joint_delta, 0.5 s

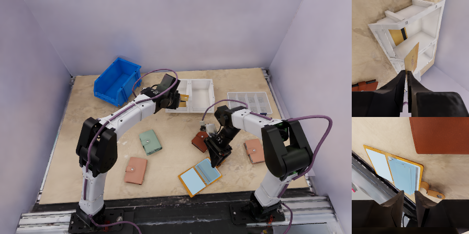R joints 16 102 61 -58 -29 -17, 195 -169 41, -29 43 -86, 42 -75 -52, 21. L joints -37 121 103 -34 -16 -109, 465 -24 136, 63 -13 -77, 75 -16 64, 3. Camera -90 3 864, 54 -2 -84, -5 -100 -1

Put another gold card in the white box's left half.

R501492501501503499501 L516601657430479469497
